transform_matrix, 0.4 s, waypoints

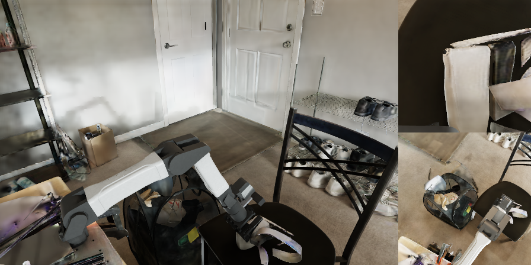R 515 -105 -230, 50 -11 -86, -20 -98 1, 74. Camera -71 -559 564, 59 68 -44, 74 -67 -4
matrix: 0.844 -0.198 0.499 0.515 -0.167 -0.980 -0.107 -0.105 0.510 0.007 -0.860 -0.230; gripper: 0.074

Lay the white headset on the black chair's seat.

matrix: 0.819 -0.199 0.538 0.511 -0.164 -0.980 -0.112 -0.104 0.549 0.003 -0.836 -0.146
